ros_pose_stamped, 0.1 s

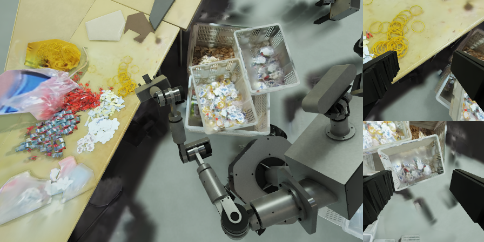R 290 -523 238, 28 -4 -96, 61 -76 21, 72. L 651 225 115, 59 -18 -78, -28 -96 1, 71. Camera 264 393 1024, 15 -16 -98, -72 -70 0
right_pose: {position: {x: 0.2896, y: -0.5226, z: 0.2382}, orientation: {x: 0.930, y: 0.339, z: 0.128, w: 0.066}}
right_gripper: {position: 0.0720}
left_pose: {position: {x: 0.6515, y: 0.2249, z: 0.1149}, orientation: {x: 0.935, y: -0.131, z: 0.324, w: 0.051}}
left_gripper: {position: 0.0714}

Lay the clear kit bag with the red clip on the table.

right_pose: {position: {x: 0.2896, y: -0.5226, z: 0.2382}, orientation: {x: 0.930, y: 0.338, z: 0.129, w: 0.066}}
left_pose: {position: {x: 0.6463, y: 0.2196, z: 0.1199}, orientation: {x: 0.935, y: -0.133, z: 0.323, w: 0.050}}
left_gripper: {position: 0.0720}
